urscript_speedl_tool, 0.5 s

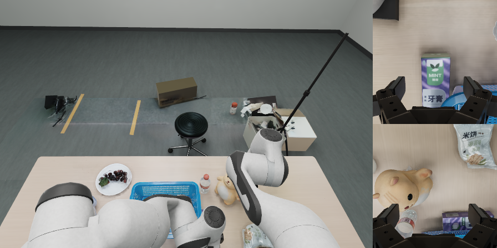R 281 807 401, 0 100 -1, -5 -1 -100, 85. L 103 983 207, 0 100 -1, -100 0 0, 72. Camera 1110, 2 73 68, 100 -2 0

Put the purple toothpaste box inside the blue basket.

speedl(in_tool([0.000, 0.000, 0.000, 0.00, 0.00, 0.00]), a=5) # right
rq_move(1) # right
speedl(in_tool([0.019, 0.003, 0.080, 0.00, 0.00, 0.00]), a=5) # left
rq_move(38) # left
